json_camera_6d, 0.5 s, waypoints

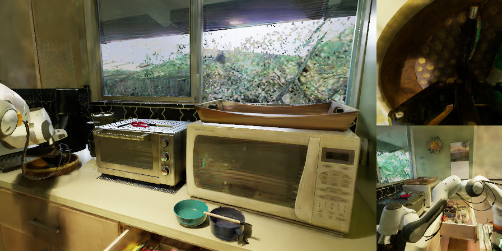R -686 223 1148, 2 86 51, -100 1 3, 9. Camera 442, -1 -98 -18
{"arm": {"position": [-0.686, 0.223, 1.148], "rotation": [-0.027, 0.509, -0.860, -0.999, 0.006, 0.035], "gripper": 0.009}}

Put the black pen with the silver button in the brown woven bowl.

{"arm": {"position": [-0.686, 0.223, 1.149], "rotation": [-0.028, 0.511, -0.859, -0.999, 0.005, 0.035], "gripper": 0.026}}
